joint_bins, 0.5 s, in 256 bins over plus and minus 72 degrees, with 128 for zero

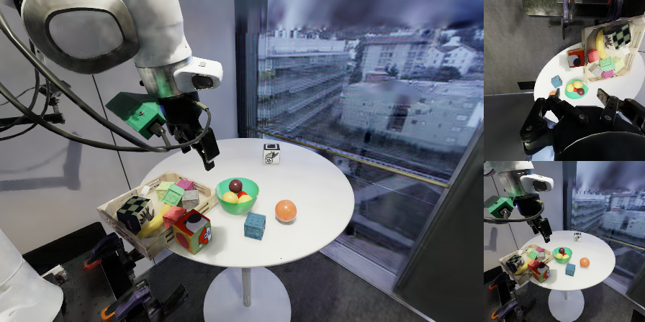R joints -3 -32 -20 -152 0 133 -20, 397 -126 286, 23 11 -97, 0 99 11, 88. Camera 181 -491 502, 61 63 -47, 71 -70 -1

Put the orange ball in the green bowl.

138 181 122 162 144 137 116 255
